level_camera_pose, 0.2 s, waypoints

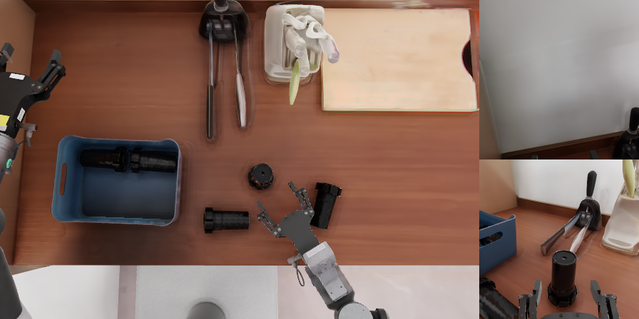R 76 768 44, -50 17 85, 86 -2 51, 65. L -319 561 250, 16 23 96, 99 0 -17, 70. Camera 849, 0 99 16, 100 0 0
R519692261450517585586498551065 L420640312516523596599500483070

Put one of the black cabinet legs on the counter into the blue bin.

R519694260450517585586500550066
